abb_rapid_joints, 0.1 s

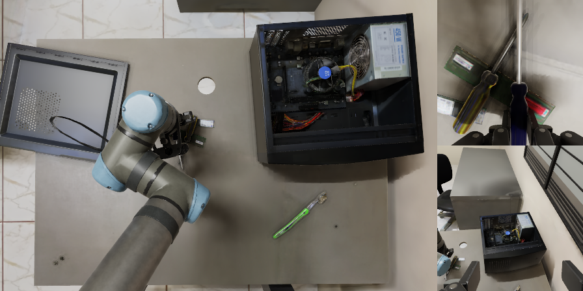R joints 68 -148 109 -104 -83 -13, 265 -239 676, 79 -19 -57, -16 -98 11, 88. L joints 58 -43 89 -137 -90 135, 652 59 22, -1 0 -100, -23 97 0, 20. Camera 575 -70 842, 2 0 -100, -1 -100 0
T_ROB_R: MoveAbsJ [67.6,-148.0,109.0,-104.1,-82.5,-13.0], vmax, fine, tool0;
T_ROB_R: g_MoveTo 87.6;
T_ROB_L: MoveAbsJ [57.9,-42.7,89.0,-137.3,-89.8,134.7], vmax, fine, tool0;
T_ROB_L: g_MoveTo 20.2;

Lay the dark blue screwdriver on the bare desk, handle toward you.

T_ROB_L: MoveAbsJ [57.6,-46.8,90.5,-134.7,-89.8,129.0], vmax, fine, tool0;
T_ROB_L: g_MoveTo 9.3;
